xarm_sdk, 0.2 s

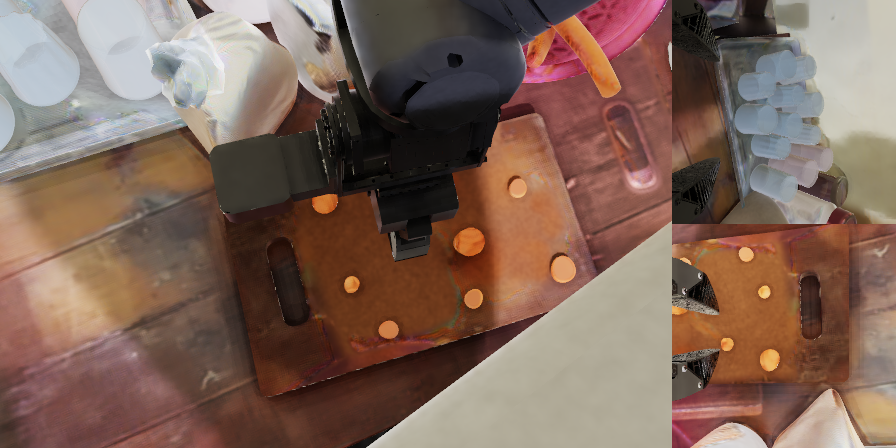R 303 -56 54, -1 0 -100, 99 -13 -1, 35. L 370 333 184, 78 -23 -59, -26 -96 2, 92. Camera 162 49 835, 19 -7 -98, -35 -94 0
right.set_servo_cartesian([302.7, -55.6, 54.5, -179.2, 0.3, 82.5])
right.set_gripper_position(320)
left.set_servo_cartesian([369.9, 333.3, 184.2, 177.7, -54.1, -13.3])
left.set_gripper_position(850)

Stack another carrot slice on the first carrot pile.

right.set_servo_cartesian([321.9, -31.8, 56.2, -179.7, -0.1, 88.0])
right.set_gripper_position(322)
